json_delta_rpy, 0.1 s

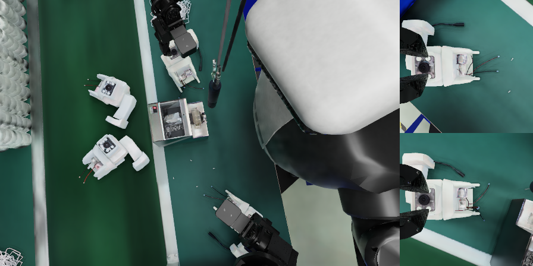R 268 -332 135, 0 0 -100, 93 36 0, 27. L 123 267 138, -1 0 -100, -74 -67 1, 27. Camera 245 91 894, -3 -16 -99, -99 15 0

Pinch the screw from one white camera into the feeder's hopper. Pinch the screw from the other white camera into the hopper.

{"right": {"position": {"x": 0.4, "y": -0.2, "z": 0.3}, "grip": 0.28}, "left": {"grip": 0.28}}
